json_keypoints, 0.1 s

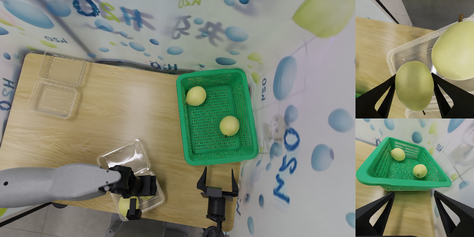R 364 -252 107, 93 -2 -36, 10 -95 29, 89. L 250 1 46, -28 -29 -91, -26 94 -22, 75. Camera 428 -91 842, 14 2 -99, 15 -99 0
{"right": {"points": [251.6, -249.7, 149.8, 358.3, -199.6, 90.8, 368.9, -303.6, 122.8]}, "left": {"points": [283.7, 36.5, 156.0, 238.0, 46.1, 35.6, 262.4, -43.7, 57.0]}}

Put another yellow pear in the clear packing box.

{"left": {"points": [283.3, 35.6, 151.5, 235.6, 52.3, 29.5, 263.0, -51.3, 54.2]}}
